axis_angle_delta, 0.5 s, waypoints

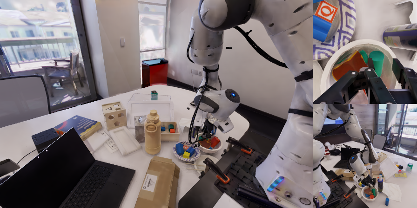R 372 -148 97, 37 -19 -91, 49 -79 37, 34. Camera 44 530 667, 65 -60 -48, -67 -74 1

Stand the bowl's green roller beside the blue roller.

position: 0.7 -0.2 -1.9; rotation: -0.90 0.33 0.28 1.4; gripper: 3.5
